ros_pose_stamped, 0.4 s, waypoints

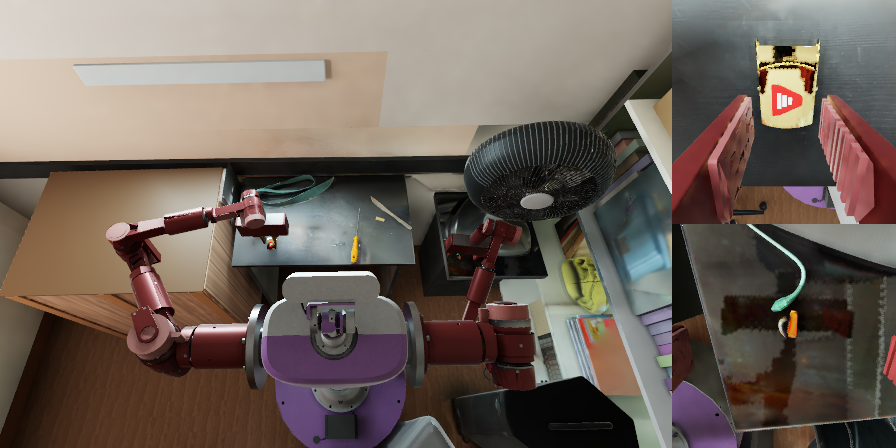R 411 -486 41, 9 -2 -100, -15 -99 0, 92. L 432 245 174, 1 0 -100, 0 -100 0, 31. Camera -137 -16 1358, 47 1 -88, -1 -100 -2
right_pose: {position: {x: 0.4112, y: -0.4856, z: 0.0413}, orientation: {x: 0.996, y: -0.074, z: 0.043, w: 0.005}}
right_gripper: {position: 0.0920}
left_pose: {position: {x: 0.4315, y: 0.2451, z: 0.1739}, orientation: {x: 1.000, y: 0.001, z: 0.005, w: 0.002}}
left_gripper: {position: 0.0307}

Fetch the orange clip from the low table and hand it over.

right_pose: {position: {x: 0.4083, y: -0.4856, z: 0.0105}, orientation: {x: 0.996, y: -0.075, z: 0.045, w: 0.003}}
right_gripper: {position: 0.0274}
left_pose: {position: {x: 0.4316, y: 0.2463, z: 0.1699}, orientation: {x: 1.000, y: 0.003, z: 0.003, w: 0.001}}
left_gripper: {position: 0.0299}
